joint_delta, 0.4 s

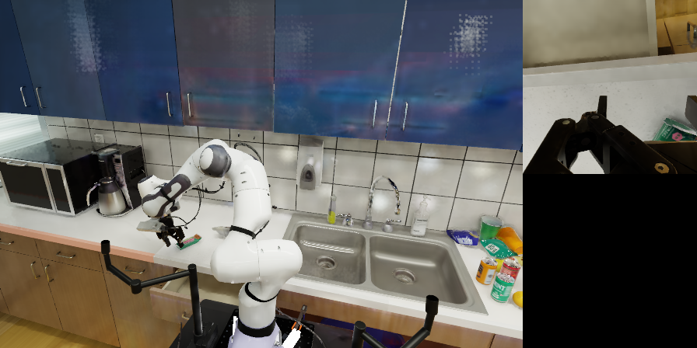R joints 24 42 40 -101 -43 117 92, 356 496 262, 9 -24 -97, 16 96 -23, 74. Camera -700 -216 1102, 89 26 -37, 28 -96 0

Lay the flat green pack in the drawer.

R473505489541550527522501
